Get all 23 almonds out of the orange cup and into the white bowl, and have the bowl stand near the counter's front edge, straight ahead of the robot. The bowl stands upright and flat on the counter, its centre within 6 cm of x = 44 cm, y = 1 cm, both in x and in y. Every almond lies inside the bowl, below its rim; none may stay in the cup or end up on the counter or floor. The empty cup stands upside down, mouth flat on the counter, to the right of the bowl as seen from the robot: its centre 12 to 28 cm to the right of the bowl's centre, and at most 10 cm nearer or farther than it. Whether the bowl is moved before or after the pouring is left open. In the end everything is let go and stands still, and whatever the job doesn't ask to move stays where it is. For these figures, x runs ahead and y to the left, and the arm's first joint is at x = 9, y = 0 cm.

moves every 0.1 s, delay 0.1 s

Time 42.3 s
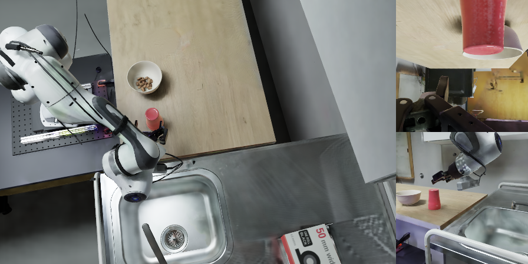C573 R458799356500548588400499501088e387705368

R502501499
R502501499
R502501499
R502501499
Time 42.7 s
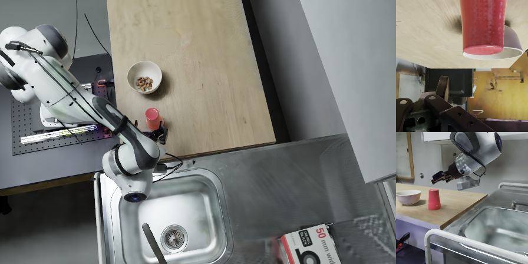C573 R458799356500548588400499501088e387705368

R502501499
R502501499
R501501499
hold
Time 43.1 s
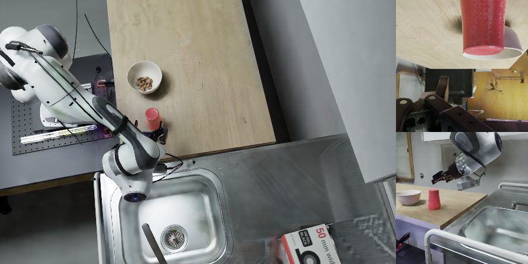C573 R458799356500548588400499501088e387705368

hold
hold
hold
hold
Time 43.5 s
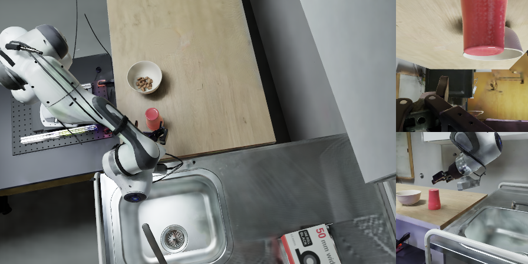C573 R458799356501548588400499501088e387705368

done
